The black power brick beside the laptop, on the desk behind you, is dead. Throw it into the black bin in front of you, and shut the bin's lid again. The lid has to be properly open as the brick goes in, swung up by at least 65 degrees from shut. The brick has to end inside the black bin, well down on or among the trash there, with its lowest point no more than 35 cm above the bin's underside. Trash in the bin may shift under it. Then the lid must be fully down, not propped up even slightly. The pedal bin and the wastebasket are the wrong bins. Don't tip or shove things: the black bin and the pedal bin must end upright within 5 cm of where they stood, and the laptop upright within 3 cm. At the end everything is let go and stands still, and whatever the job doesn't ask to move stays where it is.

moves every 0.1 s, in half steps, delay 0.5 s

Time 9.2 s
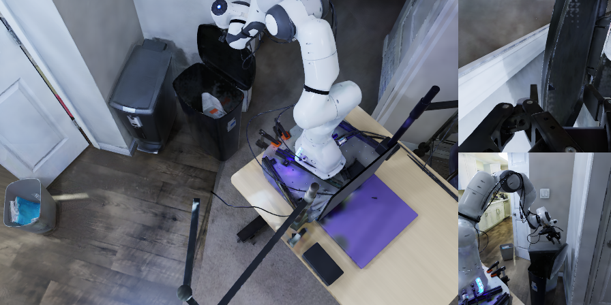C563 R505853591516590542439542433053e556726494

R497504504
R497504504
R499504504
R452464488486484502536
R406424474474468501536
R368384465466454500533
R358356460464448499524
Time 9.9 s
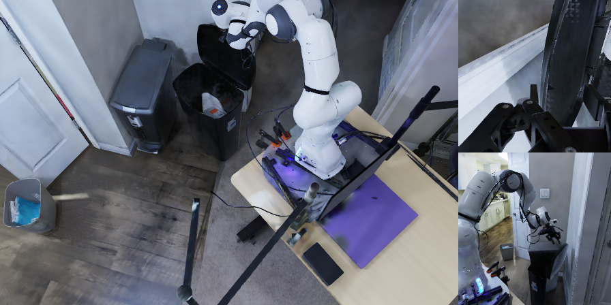C563 R505853591516590541439542432053e556726494

R356348450461446497515
R360352444461446497506
R366364429463448497500
R370372418466448498500
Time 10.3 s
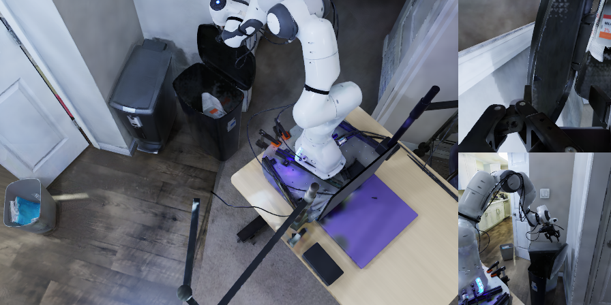C563 R497849588510593535445535424068e557725494

R380386399469450498500
R386396384473452497500
R402406364479458497500
R414410348485460496500
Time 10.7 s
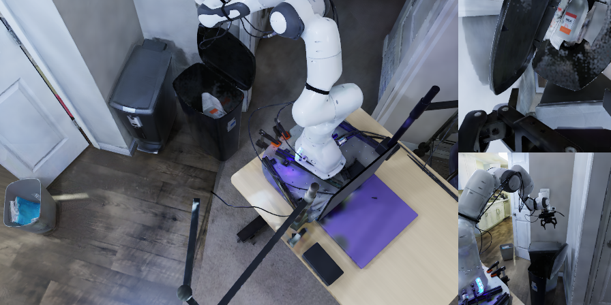C563 R475826580502598519468519407088e558723492

R430416334491464495500
R447414325495466495500
R460412320499468494500
R470412316503470492500
